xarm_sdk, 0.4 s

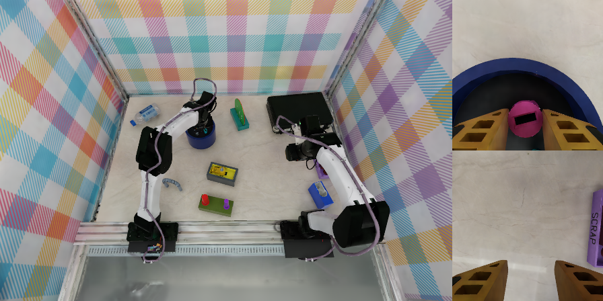R 269 -272 168, 37 4 -93, 12 -99 1, 39. L 487 128 91, 47 12 -87, 25 -97 0, 27. Camera -172 1 967, 50 1 -87, -1 -100 -1
right.set_servo_cartesian([268.6, -271.5, 168.1, 179.4, -21.6, 7.3])
right.set_gripper_position(354)
left.set_servo_cartesian([487.1, 128.1, 90.7, 179.8, -29.1, 14.4])
left.set_gripper_position(249)

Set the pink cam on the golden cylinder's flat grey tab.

right.set_servo_cartesian([268.5, -271.6, 168.1, 179.4, -21.5, 7.3])
right.set_gripper_position(403)
left.set_servo_cartesian([484.6, 128.2, 116.1, 179.7, -28.2, 14.4])
left.set_gripper_position(0)
